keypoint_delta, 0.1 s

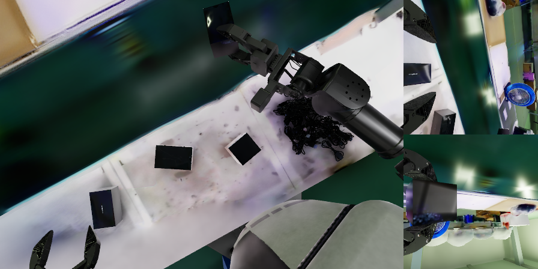R 52 713 293, -79 31 53, -21 -95 24, 68. L -328 671 -205, -10 58 81, 99 0 12, 92. Camera 890, 0 100 4, 100 0 0

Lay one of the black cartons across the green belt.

R453514452489498475467515428
